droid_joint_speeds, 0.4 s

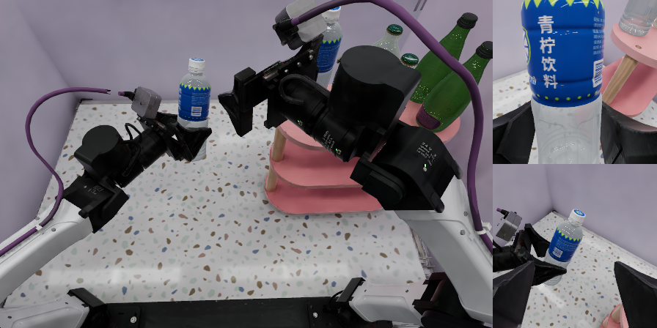R joints 46 74 108 -35 8 0, 268 -56 525, 78 63 -4, 63 -78 0, 86. L joints -32 70 53 20 10 -13, 339 49 349, 74 -67 6, -67 -71 21, 62. Camera -84 -36 838, 55 -3 -84, -4 -100 2

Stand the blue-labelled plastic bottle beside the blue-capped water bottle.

[0.02, 0.02, 0.03, -0.02, 0.03, 0.01, 0.00, -0.08, 0.34, 0.13, 0.35, 0.23, -0.02, 0.76]
